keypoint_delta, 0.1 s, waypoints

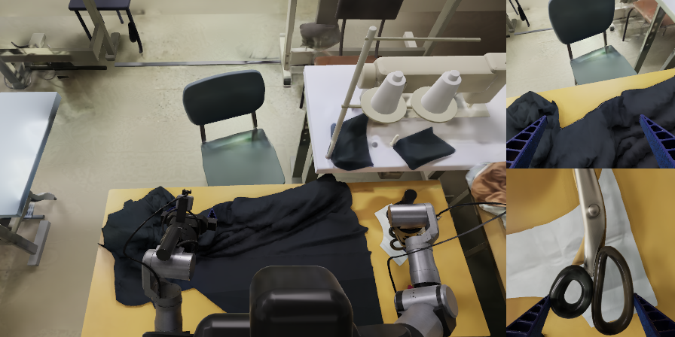R 531 1267 408, 28 95 11, 32 1 -95, 88. L -186 1062 438, 10 57 81, 99 2 -14, 103. Camera 1317, 0 88 48, 100 0 0

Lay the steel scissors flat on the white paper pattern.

R495527508520501456487499531
